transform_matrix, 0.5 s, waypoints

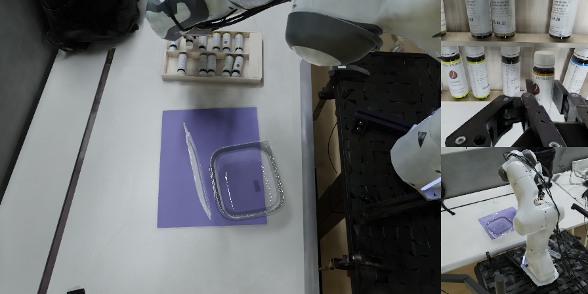R 580 -392 53, 0 -23 -97, 100 2 -1, 22. Camera 436 378 842, 3 -46 -89, -100 -7 0
matrix: -0.022 1.000 -0.005 0.580 0.974 0.020 -0.226 -0.392 -0.225 -0.010 -0.974 0.053; gripper: 0.022

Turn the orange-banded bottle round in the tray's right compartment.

matrix: -0.025 1.000 0.004 0.586 0.976 0.025 -0.215 -0.390 -0.215 -0.001 -0.977 0.032; gripper: 0.000
